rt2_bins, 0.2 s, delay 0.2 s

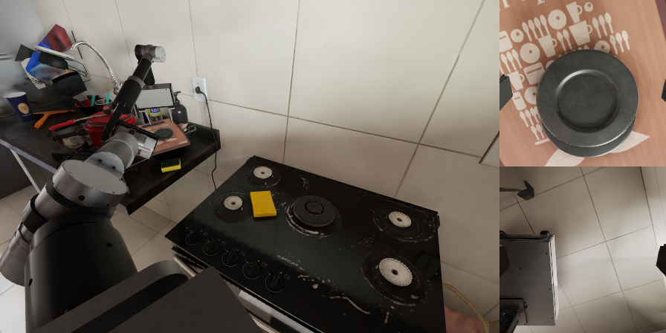R 463 -415 104, 4 1 -100, 1 -100 -1, 82. L 423 1066 201, 13 20 -97, 89 -46 2, 82. Base. Head 51 34. Camera 112 57 623, 52 64 -56, 78 -63 1

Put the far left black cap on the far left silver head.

0 128 128 128 128 128 128 0 128 128 126 128 128 128 0 128 128 128 128 128
